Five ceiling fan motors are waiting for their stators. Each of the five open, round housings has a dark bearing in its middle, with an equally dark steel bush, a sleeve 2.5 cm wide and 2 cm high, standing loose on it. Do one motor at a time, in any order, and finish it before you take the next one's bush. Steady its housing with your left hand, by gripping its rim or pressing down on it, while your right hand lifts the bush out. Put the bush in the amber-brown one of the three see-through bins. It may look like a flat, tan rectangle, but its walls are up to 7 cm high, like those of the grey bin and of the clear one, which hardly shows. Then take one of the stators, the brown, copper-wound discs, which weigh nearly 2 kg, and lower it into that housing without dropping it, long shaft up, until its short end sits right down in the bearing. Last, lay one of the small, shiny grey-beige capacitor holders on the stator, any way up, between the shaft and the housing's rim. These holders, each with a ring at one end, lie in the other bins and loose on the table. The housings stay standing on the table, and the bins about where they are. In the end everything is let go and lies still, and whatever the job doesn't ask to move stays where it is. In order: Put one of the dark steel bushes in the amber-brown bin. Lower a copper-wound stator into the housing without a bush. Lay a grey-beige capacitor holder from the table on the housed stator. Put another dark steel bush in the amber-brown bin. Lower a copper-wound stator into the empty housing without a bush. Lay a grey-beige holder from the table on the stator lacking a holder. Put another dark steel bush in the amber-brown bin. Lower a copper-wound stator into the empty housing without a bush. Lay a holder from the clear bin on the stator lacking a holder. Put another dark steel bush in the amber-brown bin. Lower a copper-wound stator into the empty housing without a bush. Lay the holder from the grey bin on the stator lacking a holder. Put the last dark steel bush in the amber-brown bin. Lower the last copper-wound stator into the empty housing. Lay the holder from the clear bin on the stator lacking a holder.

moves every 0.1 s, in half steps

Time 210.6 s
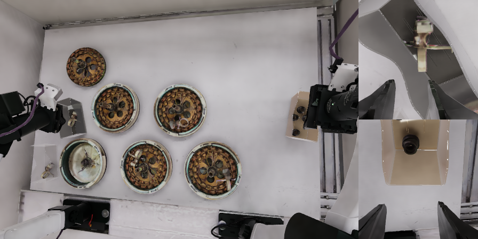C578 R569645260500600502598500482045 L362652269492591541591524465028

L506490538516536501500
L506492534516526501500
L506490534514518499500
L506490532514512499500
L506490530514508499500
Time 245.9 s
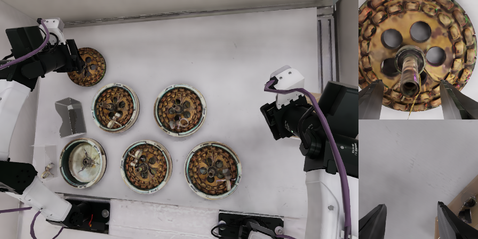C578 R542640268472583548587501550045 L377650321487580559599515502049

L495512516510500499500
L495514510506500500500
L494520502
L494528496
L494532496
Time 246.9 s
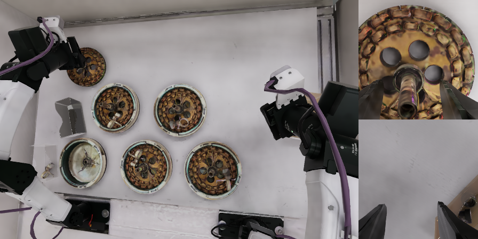C578 R542640268472583548587501550045 L377651325487576564599515502049

L493532490492500500500
L493532490492500500500
L493532490492500500500
L493532490492500500500
L493528490494500500500
L494522494
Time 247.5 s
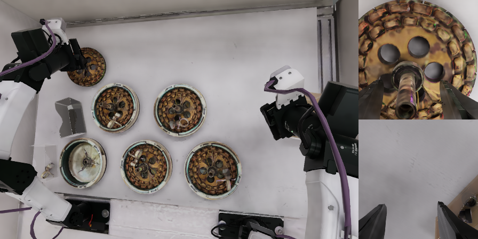C578 R542640268472583547587501550045 L377653323487577562599515502049

L494514498496500500460
L496502502498500500460
L500500504500500500463
L504500504500502498487
L504500504500500498487
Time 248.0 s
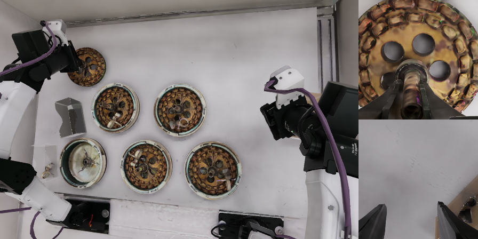C578 R542640268472583547587501550045 L375654323487578562599515502014

L504500504500500500487
L504500504
L504500502
L504500502
hold
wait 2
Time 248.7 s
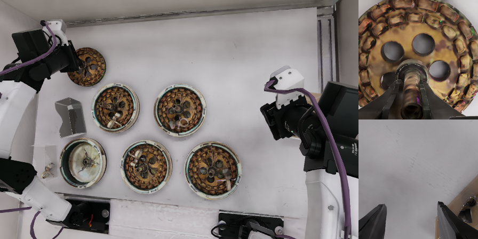C578 R542640268472583547587501550045 L375654323487578561599515502014

hold
L498500500502500494490
L494500496501500490490
L490492495503500482490
L484484495506500474490
L484450503516502473490
L487416513527502476490
L493416514527500484490
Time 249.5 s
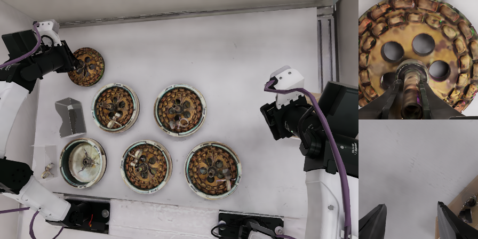C578 R542640268472583547587501550045 L373654323495578562600505502014

L497414516528500492490
L499414516526498495490
L499414518526498497490
L499414518526498497490
L499414518526498497490
L499414518526498497490
L499414518526498497490
L499416518526498497490
L499416518526500497490
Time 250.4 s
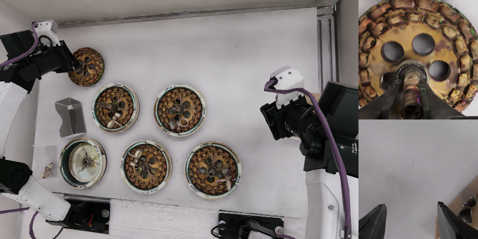C578 R542640268472583547587501550045 L373654323496578562600503502014

L499426514522500497490
L501436510516500497490
L500440506512500499490
L502442502508500500490
L502436500506500500490
L502430496504500500490
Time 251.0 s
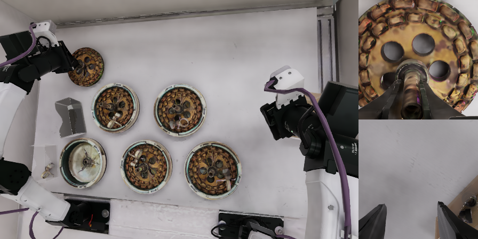C578 R542640268472583547587501550045 L373654323497578562600501503014

L502416494
L504402492502502500490
L502386496506502502490
L498368506512502503490
L497352522524502505490
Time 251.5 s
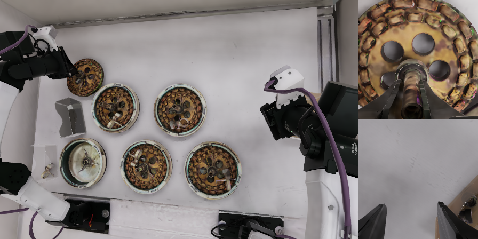C578 R542640268472583547587501550045 L374653314499587549600500503014

L494360542532500506490
L494362540534500506490
L495368520526500504490
L496368498518502505490
L497370482512502505490
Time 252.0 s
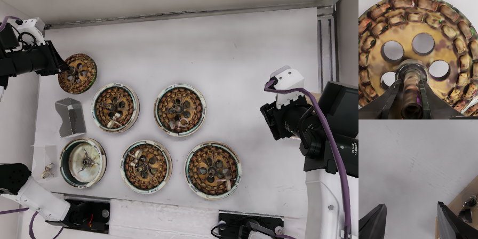C578 R542640268472583547587501550045 L374641313499586550600500503014

L497378474510502505490
L498390470508502504490
L498400464508502504490
L498406464508502504490
L498408464512502505490
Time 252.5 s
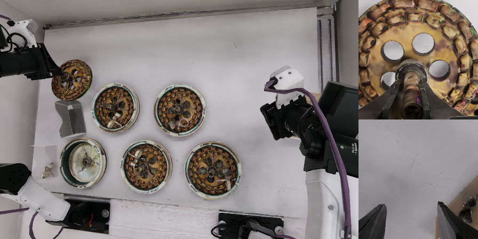C578 R542640268472583547587501550045 L374635306499590543600500502014

L498404460516500505490
L498400458522498505490
L497400448524494505490
L499398440528488504490
L498400436530482504490
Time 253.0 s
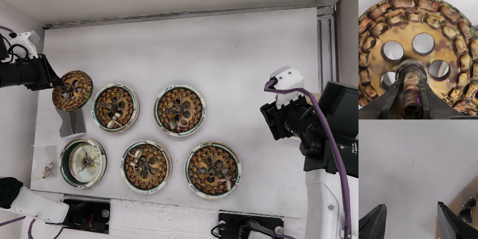C578 R542640268472583547587501550045 L374636296499592540600498506014

L498406436532476504490
L494416434534470504490
L494426434534466504490
L498436432532464504490
L498440434532462504490
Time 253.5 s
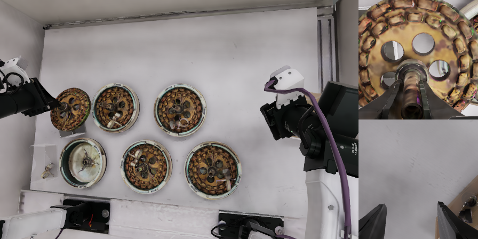C578 R542640268472583547587501550045 L374634278492590542597497523014

L498444438532462506490
L495446440534460506490
L493450442532460506490
L489454445533458508490
L485458447533456508490
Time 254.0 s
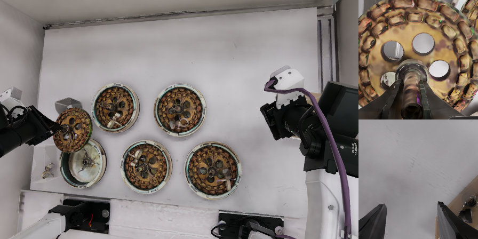C578 R542640268472583547587501550045 L376634260485588544591495540014

L485464447531456510490
L483470445529454510490
L481472443527454510490
L479478445525454511490
L475482445523454513490
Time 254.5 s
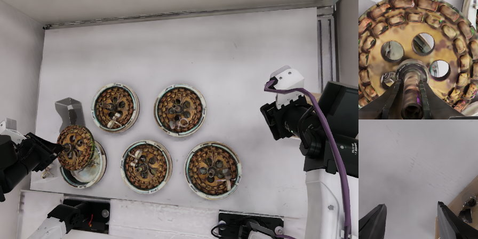C578 R542640268472583547587501550045 L378635242476585547580490559014

L473484451521454515490
L470486460521456517490
L468488470521460517490
L467488480519466519490
L464482496517472521490
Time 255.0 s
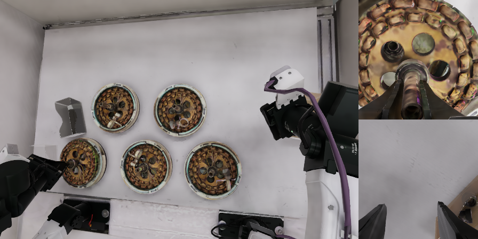C578 R542640268472583547587501550045 L379639229471584545571488570014

L464482506517476523490
L463482512517480523490
L463482516517482523490
L465482518515486523490
L465482522515488525490
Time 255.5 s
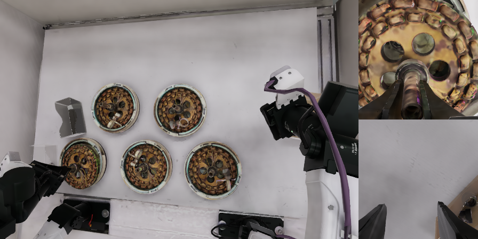C578 R542640268472583547587501550045 L379641225469584544567486573014

L465484524513488525490
L465484526515488525490
L466482530515488525490
L468476532517488525490
L468476536517490525490
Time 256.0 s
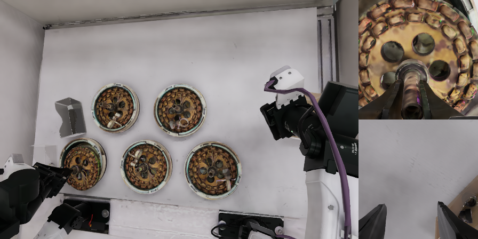C578 R542640268472583547587501550045 L379643223469584544567487573014

L468476534515490525490
L466476536515488523490
L466476536515488523490
L466476536513488525490
L468476536513490525490
L468476536513490523490
